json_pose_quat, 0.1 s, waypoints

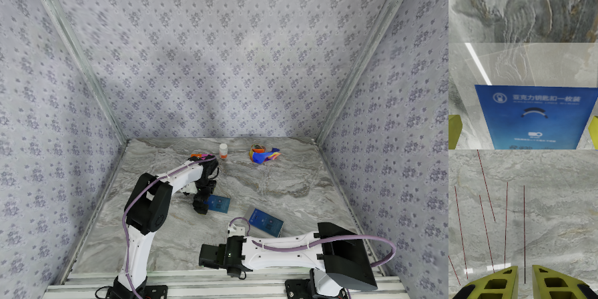R 117 -30 44, 36 -7 -93, -14 -99 2, 9. L 340 73 15, -10 -12 -99, 96 -27 -6, 92. Camera -76 25 811, 68 -3 -73, -3 -100 1
{"right": {"position": [0.117, -0.030, 0.044], "rotation": [0.024, 0.980, -0.064, 0.186], "gripper": 0.009}, "left": {"position": [0.340, 0.073, 0.015], "rotation": [0.020, 0.792, 0.605, -0.076], "gripper": 0.092}}

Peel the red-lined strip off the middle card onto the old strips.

{"right": {"position": [0.118, -0.027, 0.048], "rotation": [0.016, 0.979, -0.066, 0.190], "gripper": 0.000}, "left": {"position": [0.349, 0.070, 0.018], "rotation": [0.044, 0.791, 0.607, -0.063], "gripper": 0.093}}
